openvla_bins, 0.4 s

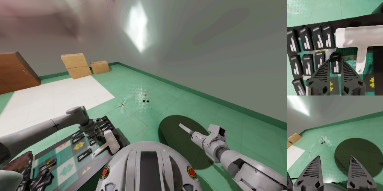R 307 234 545, 2 4 100, 86 51 -3, 119. L -407 372 694, -2 80 60, 60 49 -63, 46. Base. Camera 733, 0 -81 -59

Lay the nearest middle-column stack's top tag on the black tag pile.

128 128 128 128 128 128 252 129 129 129 128 128 128 101 128 128 128
